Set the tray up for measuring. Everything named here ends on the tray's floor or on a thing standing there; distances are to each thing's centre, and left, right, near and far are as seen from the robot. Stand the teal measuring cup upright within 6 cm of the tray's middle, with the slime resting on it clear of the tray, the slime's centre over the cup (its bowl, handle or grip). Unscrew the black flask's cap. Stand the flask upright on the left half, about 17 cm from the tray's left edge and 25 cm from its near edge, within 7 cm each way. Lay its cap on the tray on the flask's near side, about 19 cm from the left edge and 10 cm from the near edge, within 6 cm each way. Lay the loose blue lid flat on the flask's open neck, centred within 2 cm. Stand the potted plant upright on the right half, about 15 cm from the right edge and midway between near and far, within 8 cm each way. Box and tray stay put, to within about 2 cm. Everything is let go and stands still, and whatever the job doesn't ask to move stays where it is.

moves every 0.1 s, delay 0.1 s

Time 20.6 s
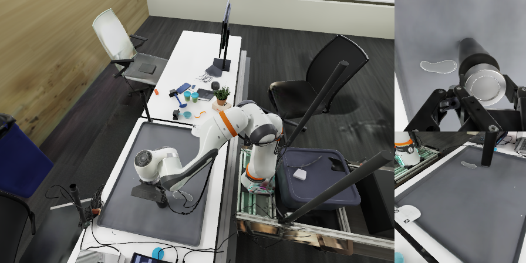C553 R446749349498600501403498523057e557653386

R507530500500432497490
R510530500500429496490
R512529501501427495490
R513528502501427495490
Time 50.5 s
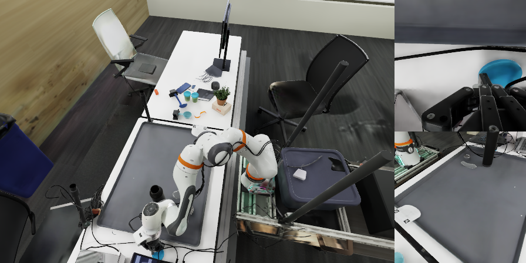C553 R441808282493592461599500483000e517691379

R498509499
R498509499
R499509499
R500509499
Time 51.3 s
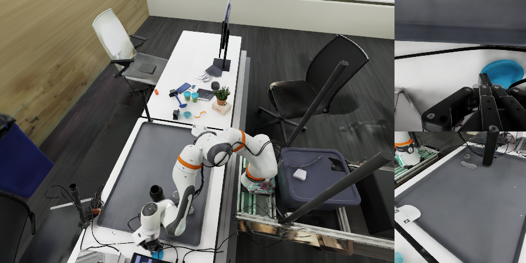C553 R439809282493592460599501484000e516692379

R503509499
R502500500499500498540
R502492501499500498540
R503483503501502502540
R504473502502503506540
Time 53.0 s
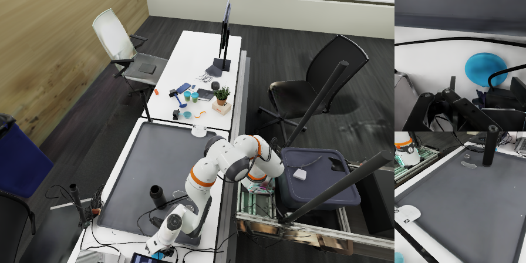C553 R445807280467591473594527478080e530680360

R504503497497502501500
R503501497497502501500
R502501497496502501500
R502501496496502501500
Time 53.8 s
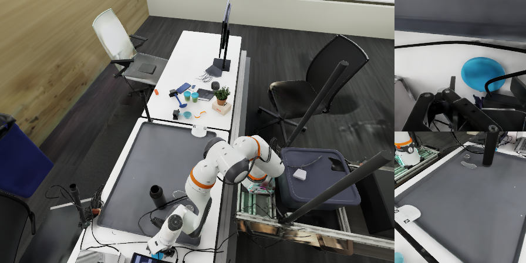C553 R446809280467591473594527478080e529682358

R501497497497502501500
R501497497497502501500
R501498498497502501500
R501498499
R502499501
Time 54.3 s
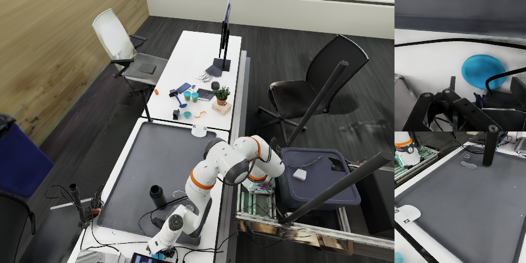C553 R446809279466590472593528476080e529682358

R502499502
R502499502
R502499502
R501498501
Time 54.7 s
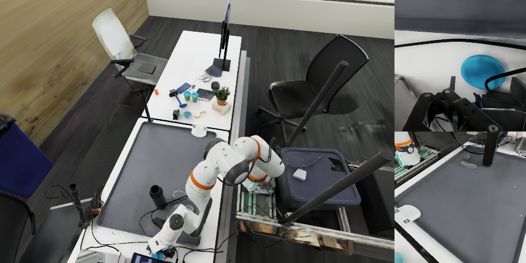C553 R446809279466589471593527475080e530682358

R501498501
R501498501
R501498501
R501498501
R501498501
R501498501
R501498501
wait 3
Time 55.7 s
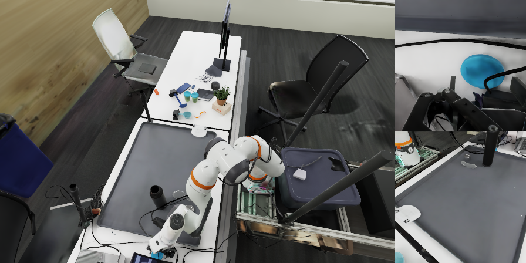C553 R447809279466589471593528475080e530681358

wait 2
R499503500
R498504500
R496505501
R493506501
R490506502
R486506502
R483506501
R482506500
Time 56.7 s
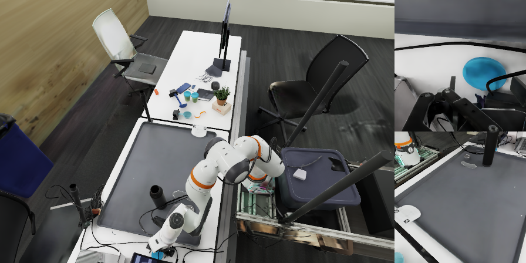C553 R446809281465589471593528474080e530681358

R484507497
R484507495
R484508495
R485508494
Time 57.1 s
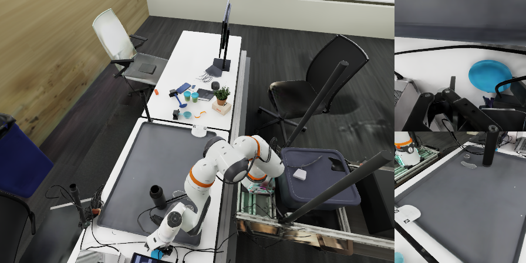C553 R443808282465589472592528474080e529682360

R485507495
R485507495
R487507494
R489507494
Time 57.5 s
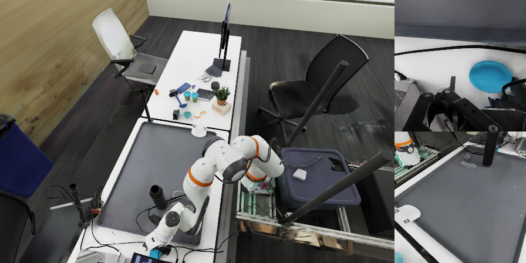C553 R441808282465589472592528474080e528683360

R491508494
R492508494
R492508494
R492508494
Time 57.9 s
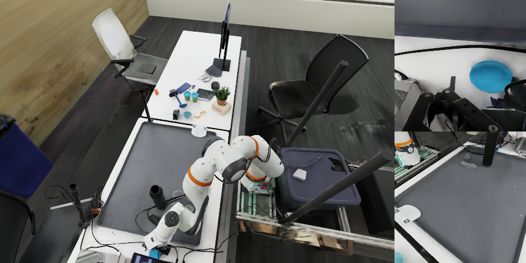C553 R440808282465589472592528474080e527683361

R493508495
R495507497
R498507499
R500507500
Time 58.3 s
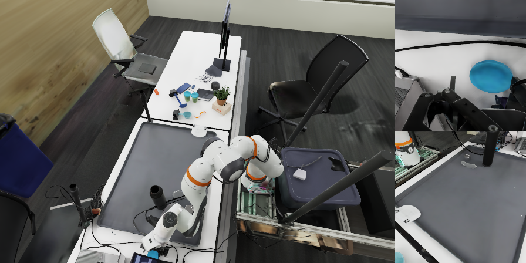C553 R438808281465589471593528475080e526685361

R501507500
R502507501
R502507501
R502507501
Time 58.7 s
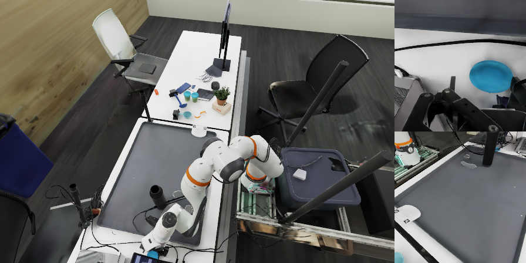C553 R438808281465589471593528475080e526685361

R505499502
R508492503
R510483505501499498500
R513473508
R512469509498492497500
R512469510497486495500
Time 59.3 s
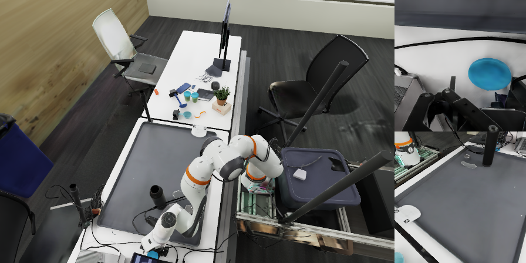C553 R438806280467589470593527477080e525684364

R512473511495481494500
R509477511495479494500
R507482506495478493500
R506486499494477493500
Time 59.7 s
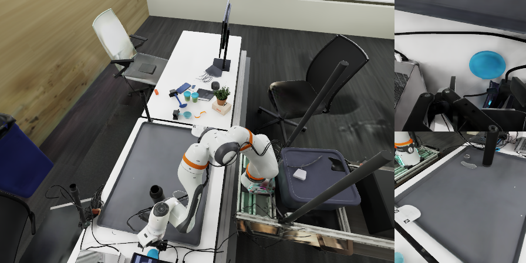C553 R439799283478590462598521493080e522683378

R505492494495484495500
R503496492496490497500
R504500491498496498500
R506501491
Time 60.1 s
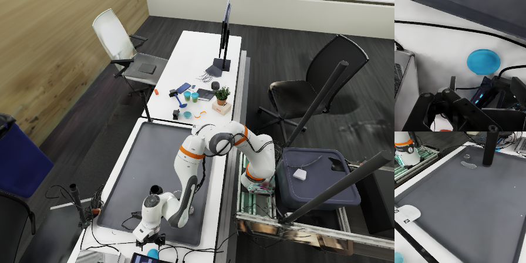C553 R439796284489589456598516507080e519687388

R505500492
R504499495
R503499496
R502499498
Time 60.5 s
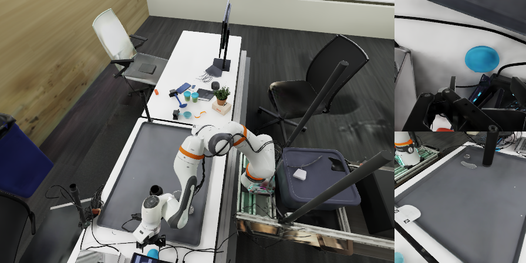C553 R440796283490589455599515508080e518688388

hold
R500500502
R499500503
R499500503
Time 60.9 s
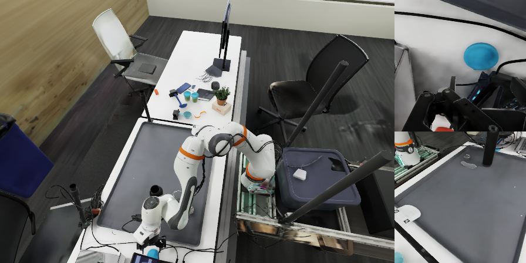C553 R441796281491589455599515509080e518688387

R499500503
R500500503
R500500503
R500499502
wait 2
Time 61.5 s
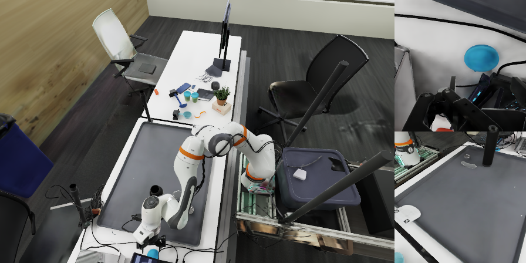C553 R440796282491589455599515508080e518688387

hold
hold
hold
R502501501
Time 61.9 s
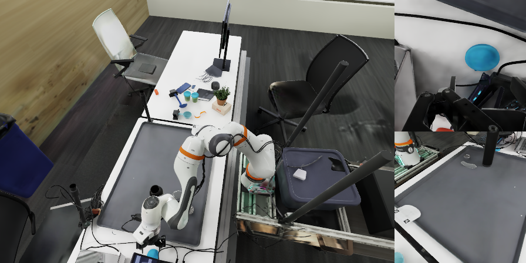C553 R440796282490589456598515509080e518687386

R502501501
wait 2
Re505492490
Re511485478
Re516479467
R499496498e520477460
R499496498500499503500e523478458
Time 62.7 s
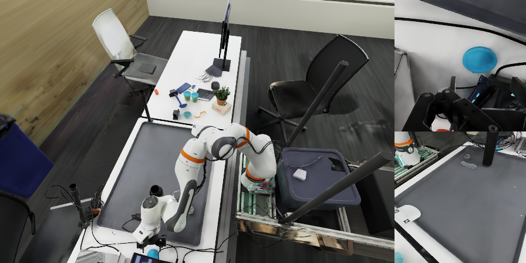C553 R441797283492589456599513508080e521684381

Re523482458
R500502502e523486458
R500504502e522491457
R502505500
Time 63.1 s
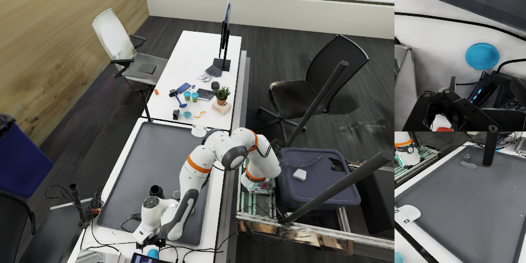C553 R440795283489589456598516508080e528678369

R504504497
R503501495
R501500496
R499499497
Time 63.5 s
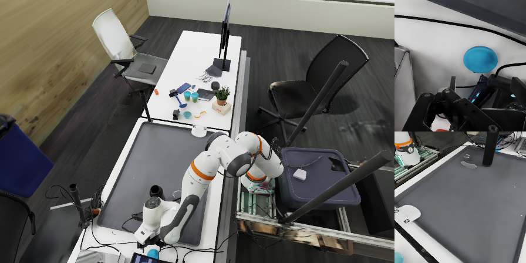C553 R441796283489589457598516509080e531677363

R498498496
R498498496
R499499496
R499501498
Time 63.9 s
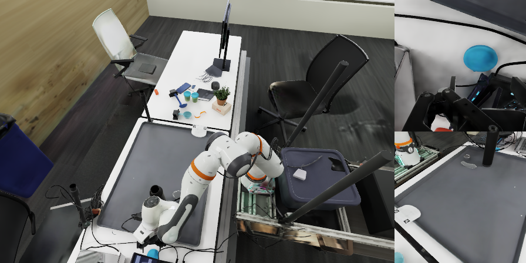C553 R441796283491589456598515509080e531677363

R499502499
R499502500
R499502501
R499502500
R499502500
R500502500
R500502500
R500502500
hold
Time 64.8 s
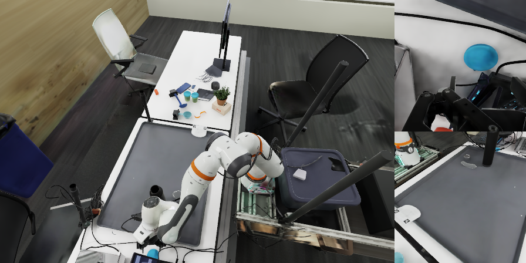C553 R441795282491589455598515509080e531677362

hold
hold
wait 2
R496503498498493498500
R494506497497485496500
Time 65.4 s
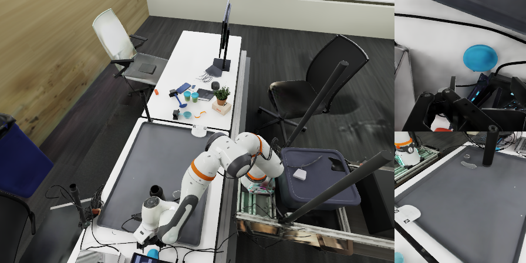C553 R441796282491589456598515509080e531677362

R492508497496479493500
R490510498496476492500
R490511499496474492500
R490512497497473492500
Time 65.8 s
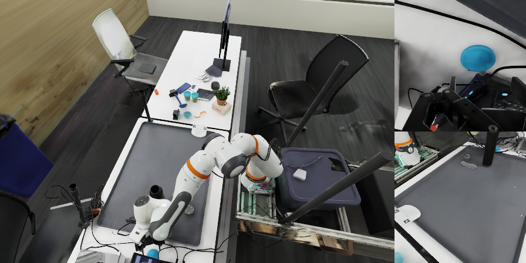C553 R441797282504588453596509525080e527681364

R491513496497475492500
R491513495498477493500
R492513495498481494500
R492513496499487497500
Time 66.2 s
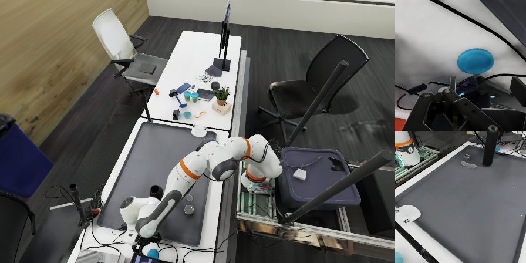C553 R440800282525585454586501550080e519694365

R492513498499492498500
R494512499500495499500
R495507500500497500500
R497504501
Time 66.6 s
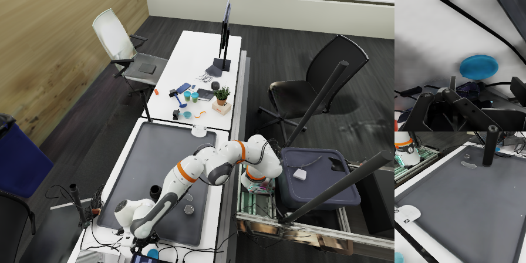C553 R439804282531584455582500557080e516702363

R498501501
hold
R499499502
hold
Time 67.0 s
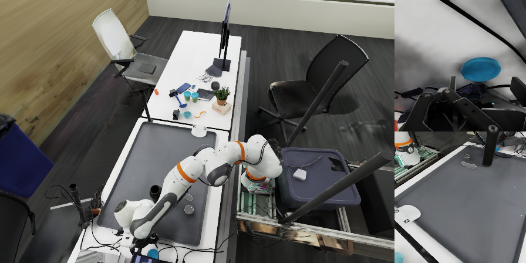C553 R438804281531584455582500557080e516703363

hold
hold
hold
hold
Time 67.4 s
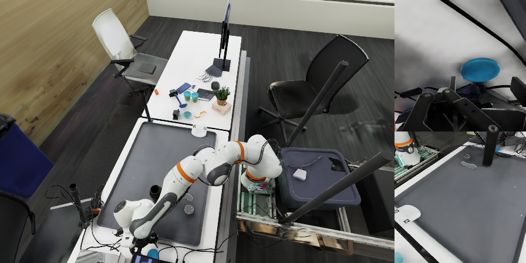C553 R438804282531584456581501559080e516704364

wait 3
R503505497
R505509495
R505510495
R505512494
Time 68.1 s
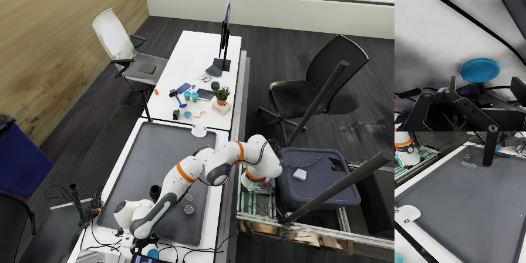C553 R439805281532584456581500559080e515704364

R503511494
R502510494
R501510493
R500510493
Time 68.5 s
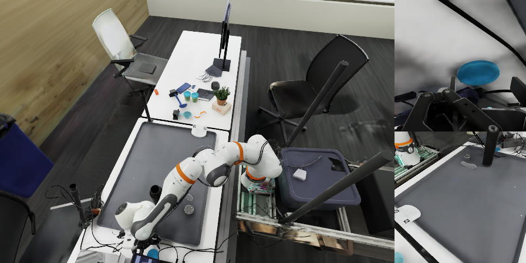C553 R441808280534583456580499559080e515706363

R499510493
R499510494
R498508495
R497505496
